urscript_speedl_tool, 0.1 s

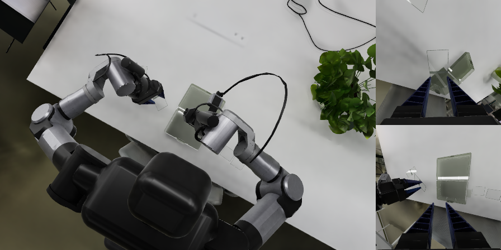R 2 1282 235, -28 90 35, 79 42 -44, 32. L -129 1389 335, 36 93 -2, 86 -33 40, 44. Camera 1491, -1 99 17, 100 1 0

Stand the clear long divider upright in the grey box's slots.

speedl(in_tool([0.000, 0.000, 0.000, 0.00, 0.00, 0.00]), a=5) # right
rq_move(176) # right
speedl(in_tool([-0.069, 0.031, 0.005, -0.38, -0.31, 0.52]), a=5) # left
rq_move(160) # left
